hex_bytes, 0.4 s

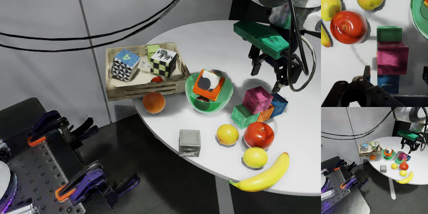R 282 373 471, 0 100 0, -37 0 93, 76. Camera 519, -1 70 71, 100 1 0

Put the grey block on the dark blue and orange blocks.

AAC7AC748815790936190
